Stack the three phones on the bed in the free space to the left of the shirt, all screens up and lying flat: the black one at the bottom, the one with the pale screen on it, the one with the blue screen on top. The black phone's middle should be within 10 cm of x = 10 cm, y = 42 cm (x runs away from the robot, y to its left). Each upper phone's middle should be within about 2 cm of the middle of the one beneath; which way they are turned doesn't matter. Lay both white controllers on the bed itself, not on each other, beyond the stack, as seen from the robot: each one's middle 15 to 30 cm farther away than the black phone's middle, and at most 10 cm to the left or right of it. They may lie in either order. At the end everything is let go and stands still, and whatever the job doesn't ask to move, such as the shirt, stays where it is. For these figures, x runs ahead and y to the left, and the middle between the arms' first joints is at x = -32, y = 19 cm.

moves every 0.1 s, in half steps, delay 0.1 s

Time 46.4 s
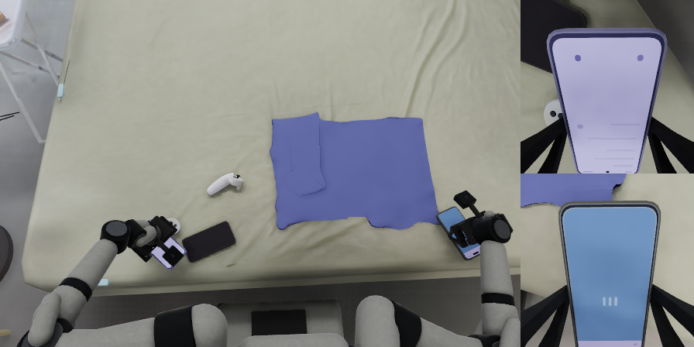C565 R644776326491599515591502541077e612715241 L417772317499600500435499424077e403671247

R442498544501484498490 L572496519502488499490
R444494543503484497490 L570498519502486499490
R444492543503484497490 L573500516502488499490
R441496542501484498490 L573504516502488499490
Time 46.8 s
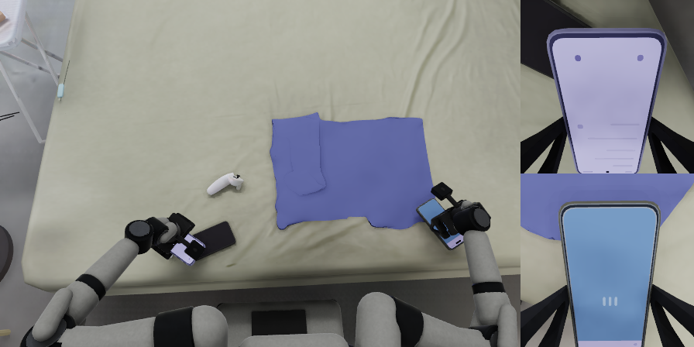C565 R631776333490599513586502552077e612713246 L431772319499600500443499418077e403673249

R441494542504484499490 L573508516502488499490
R441494542504484499490 L569516515502488499490
R441496542503484497490 L569522515504488499490
R435494542503484497490 L555534511502488499490
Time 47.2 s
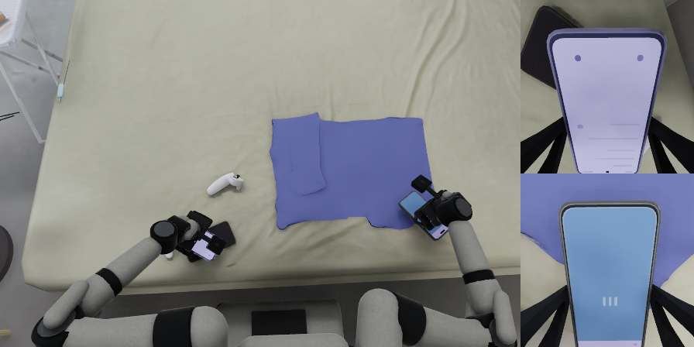C565 R619776340488599511579502561077e612711251 L444775322499600500452500412077e404679253

R435492542504484499490 L542542509502490499490
R435492540504484499490 L522540504500494500490
R434494538504484499490 L508534506502496499490
R431496535504484501490 L500524508
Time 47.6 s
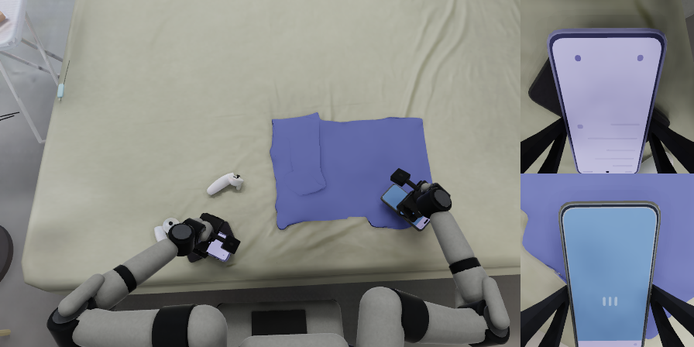C565 R606776347488599511572501570077e609711257 L451782321501600499457499410077e405686258

R428496533502482501490 L503518512
R425496530500482500490 L505512511
R425496530502482501490 L503510510
R431496526502484501490 L500506508504500501514
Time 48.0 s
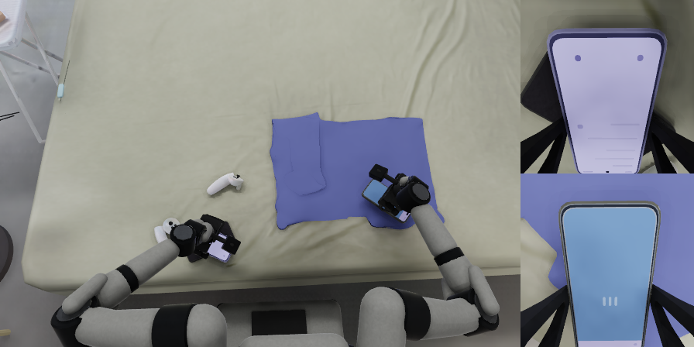C565 R592776352487599510562500578077e606712263 L451785322501600499458499409077e405688259

R431500522500484500490 L501504510504500501514
R427498521500482500490 L503502510504500501511
R425500520500482500490 L503502510
R426500517502484499490 L501496510
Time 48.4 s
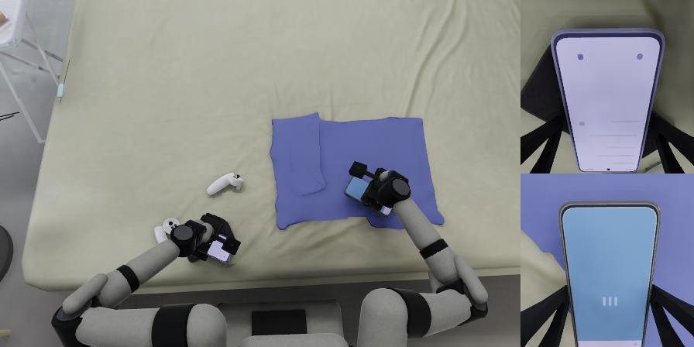C565 R578776356486599508553500585077e602713269 L451785322500600499457499409089e405688259

R423498516502482501490 L501490510
R422498512501482502490 L502466506
R424498510500482500490 L499442504
R423500506500482500490 L497456505
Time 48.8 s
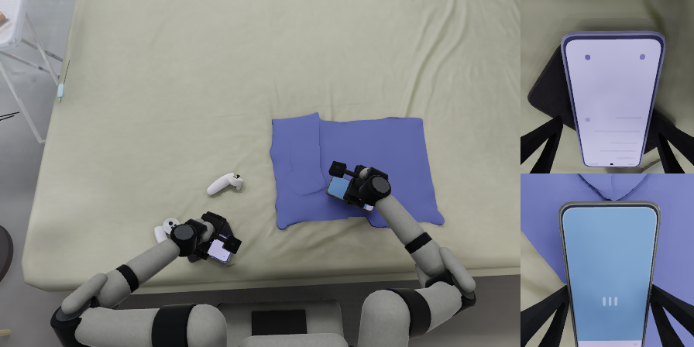C565 R564775358484599507543500590077e598714274 L452782322501600501457501410089e405687258

R422500504500482500490 L490486503
R423500502502482499490 L496500499
R423500500502482499490 L495502497
R424498495500482500490 L495500497
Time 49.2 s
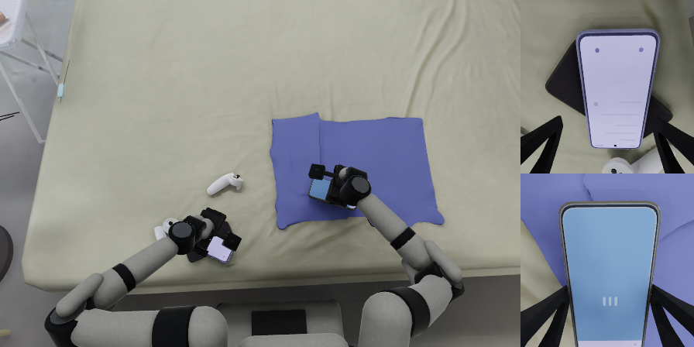C565 R549776358484599505532500595077e593715278 L452777324501600502456502410089e405684258

R426498495501484502490 L495500497
R454498499500490500490 L498502499
R462502499502492499490 L498500501
R463502496502492499490
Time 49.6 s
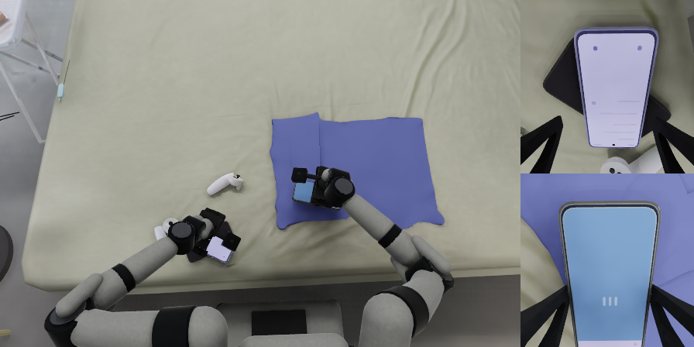C565 R538775357483598504523500597077e589715281 L451777323500600502457502410089e405683257

R457502494500490500490e486492515
R465500496500492500490e487488514
R476496503502494499490
R480500504
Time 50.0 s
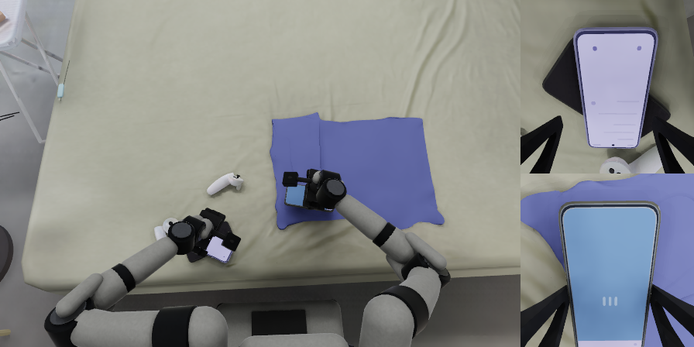C565 R531776355482598501518502598077e587715283 L452777323500600501457501410089e405683257

R480502502504496499490
R480504497
R485502500501496498490
R484502501
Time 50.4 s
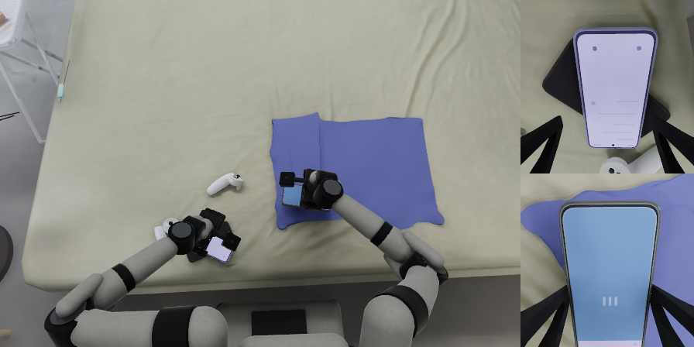C565 R529775355482598501516502599077e586714284 L452777323500600501457501410089e405683257

R481500499502496499490
R485502500
R490502501
R492502500
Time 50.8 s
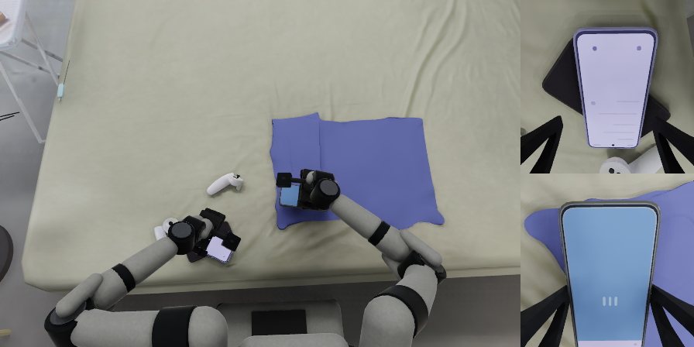C565 R526775355482598501515501599077e585714285 L451777323500600501457501410089e405683257

R496502501
R496502501
R496502501
R496502501
hold
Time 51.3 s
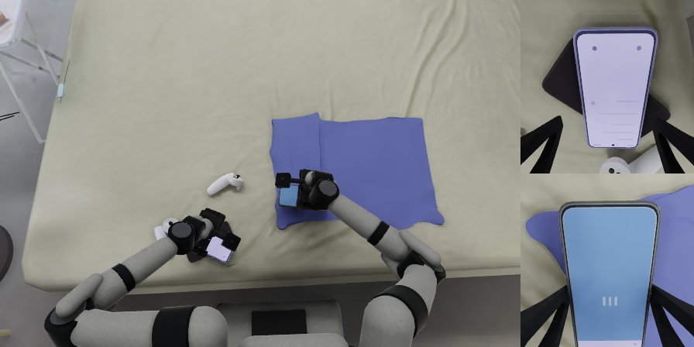C565 R526775355482598501514501599077e584714285 L451777323500600501457501410089e405683257

hold
hold
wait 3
L482488497502510501467
L463474496507522504467
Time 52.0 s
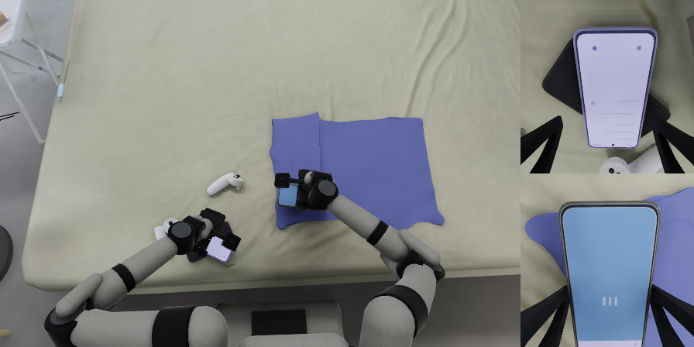C565 R525775355483598502514501599077e584714285 L451777323501600501456501410082e405683257

L439476499512526507480
L430482504516528506500
L433494499516530504500
L425496499514530504500
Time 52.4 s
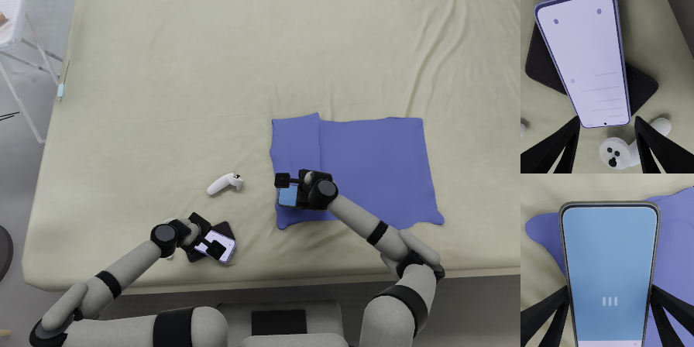C565 R525775355483598502514501599077e584714285 L441774321499600508440505420054e404676251

L429498498513530502500
L435498498513526502500
L456496500509518502500
L468500497506514500500
